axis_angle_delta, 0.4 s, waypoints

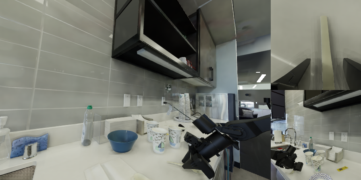R 391 95 19, 63 29 -72, 42 -91 0, 32. Camera 225 553 294, 75 -66 8, -66 -75 6

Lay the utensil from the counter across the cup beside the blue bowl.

position: 0.0 0.0 -0.3; rotation: 0.04 0.17 0.98 0.3; gripper: 0.0
